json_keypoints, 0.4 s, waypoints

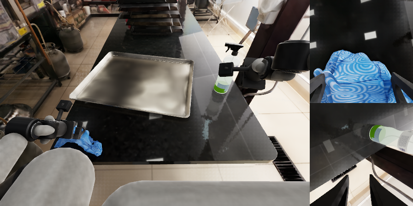R 526 -264 258, 56 -11 -82, 81 -16 57, 27. L 448 411 63, 57 -7 -82, -13 -99 0, 88. Base. Camera 65 60 608, 70 0 -71, 1 -100 0
{"right": {"points": [459.6, -251.2, 356.8, 507.1, -260.5, 244.4, 545.4, -268.3, 271.3]}, "left": {"points": [379.6, 419.0, 160.7, 441.5, 357.4, 62.3, 454.9, 464.2, 62.8]}, "base": [0.0, 0.0, 0.000]}

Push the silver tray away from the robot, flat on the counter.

{"right": {"points": [459.0, -250.5, 356.6, 506.7, -260.1, 244.2, 545.7, -267.9, 271.8]}, "left": {"points": [374.2, 417.2, 146.0, 438.6, 377.2, 47.6, 446.5, 441.1, 47.8]}}
